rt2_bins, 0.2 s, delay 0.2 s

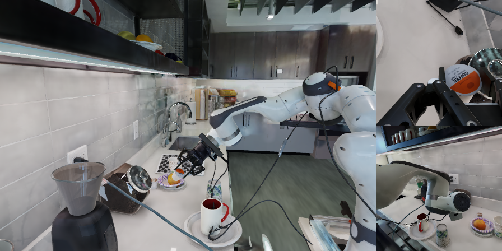R 614 -264 175, 54 68 -50, 73 -9 67, 48. Camera 396 632 575, 20 -96 -20, -98 -20 0

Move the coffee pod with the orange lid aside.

0 118 97 132 98 90 131 231
